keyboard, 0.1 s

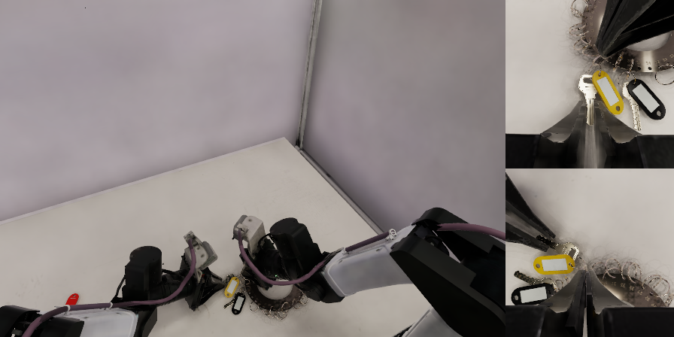R -16 673 405, -74 53 43, 50 -1 87, 3. L -75 688 387, 80 33 50, 54 -2 -84, 6. Camera 714, 0 66 75, 100 0 0

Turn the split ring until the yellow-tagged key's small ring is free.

R> x3 L> a2 w1 q1 x6
